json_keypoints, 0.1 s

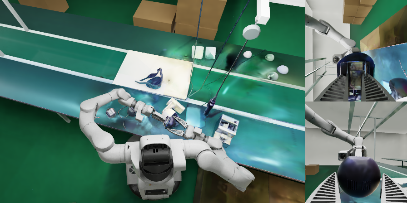R 271 -139 212, 48 87 12, 87 -49 0, 93. L 292 -98 221, -47 -86 -21, 10 18 -98, 26. Camera -195 17 1368, 49 -2 -87, -6 -100 -1
{"right": {"points": [213.4, -243.6, 197.5, 221.8, -111.9, 211.5, 320.8, -167.0, 212.0]}, "left": {"points": [348.4, 4.7, 246.3, 294.0, -93.9, 198.9, 289.4, -102.3, 243.8]}}

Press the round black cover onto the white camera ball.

{"right": {"points": [213.4, -243.7, 197.8, 227.6, -115.2, 211.6, 315.0, -163.8, 212.0]}, "left": {"points": [348.5, 4.5, 246.2, 293.7, -94.7, 202.0, 289.7, -101.8, 240.5]}}
